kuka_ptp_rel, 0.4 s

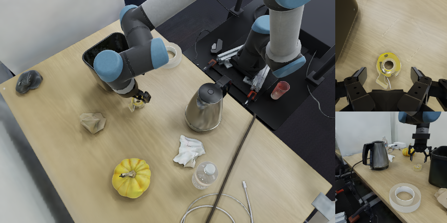R joints -203 -63 90 -106 -101 132, 585 -149 63, -23 -10 -97, -44 90 1, 76. Camera 776 251 780, -30 -34 -89, -74 67 0

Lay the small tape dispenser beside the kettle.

PTP_REL {A1 0.05, A2 0.00, A3 -0.06, A4 -0.07, A5 -0.19, A6 -0.13}
GRIP(75.8)
